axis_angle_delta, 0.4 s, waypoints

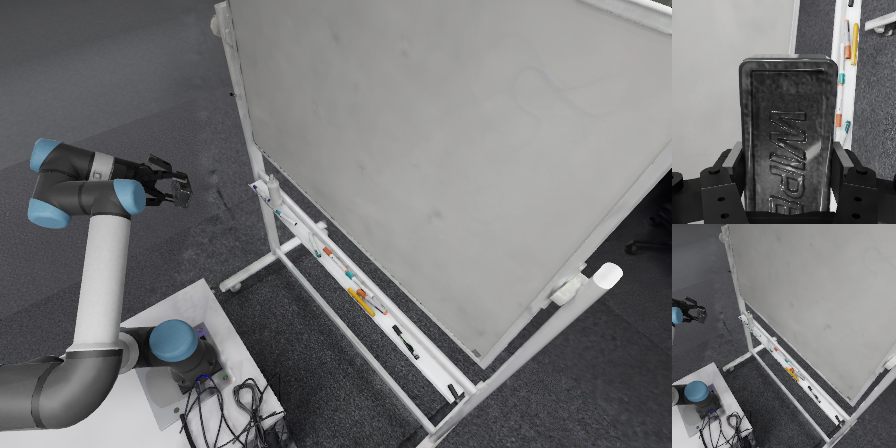R 203 189 544, 75 -34 -57, -64 -13 -76, 46. Camera 121 -620 1300, 36 49 -79, 80 -59 0

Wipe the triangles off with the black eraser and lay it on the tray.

position: -5.6 -4.1 -14.0; rotation: -0.64 0.53 0.56 13.1; gripper: 0.6
